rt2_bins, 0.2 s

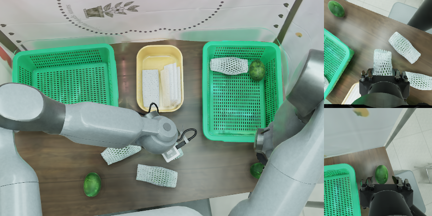R 163 -410 94, -16 -13 -98, -95 29 12, 68. L 297 -99 100, 4 -11 -99, -42 90 -12, 64. Camera 134 -61 1325, 22 -3 -98, -15 -99 0

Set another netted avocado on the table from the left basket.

0 128 128 128 128 128 128 65 128 128 129 128 128 128 124
